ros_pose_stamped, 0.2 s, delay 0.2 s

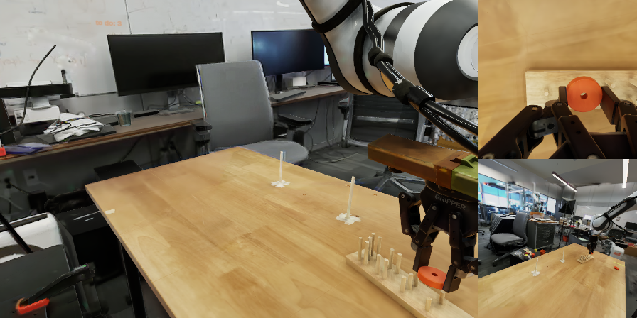R 602 -194 72, -13 5 -99, 17 99 3, 36. Camera 210 -357 357, 50 81 -31, 84 -54 -7
pose: {position: {x: 0.6016, y: -0.1944, z: 0.0724}, orientation: {x: -0.082, y: -0.994, z: -0.018, w: 0.066}}
gripper: {position: 0.0359}

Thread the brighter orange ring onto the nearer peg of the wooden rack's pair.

pose: {position: {x: 0.6018, y: -0.1935, z: 0.0528}, orientation: {x: -0.083, y: -0.994, z: -0.016, w: 0.063}}
gripper: {position: 0.0003}
